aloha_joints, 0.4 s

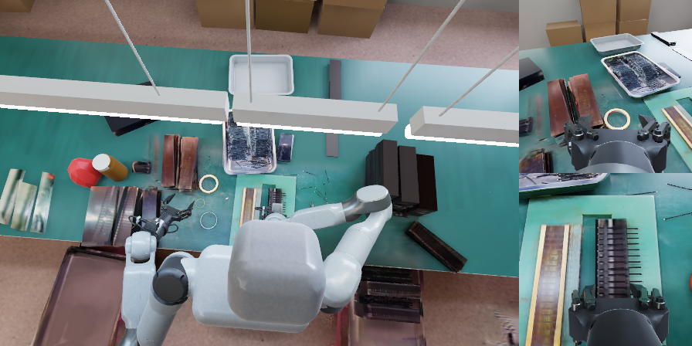R joints 6 56 -85 125 127 17 77, 283 -64 39, 30 1 -95, 3 -100 0, 64. L joints 117 -69 -72 -137 -25 33 32, 294 326 208, 78 -23 -58, -28 -96 1, 89. Camera 32 -9 1386, 32 2 -95, 8 -100 1
[2.049, -1.196, -1.262, -2.390, -0.428, 0.581, 0.560, 1.00, 0.102, 0.975, -1.490, 2.177, 2.209, 0.292, 1.341, 0.72]

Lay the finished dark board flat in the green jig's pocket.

[2.049, -1.196, -1.262, -2.390, -0.428, 0.581, 0.560, 1.00, 0.156, 1.044, -1.530, 2.150, 2.269, 0.354, 1.320, 0.58]
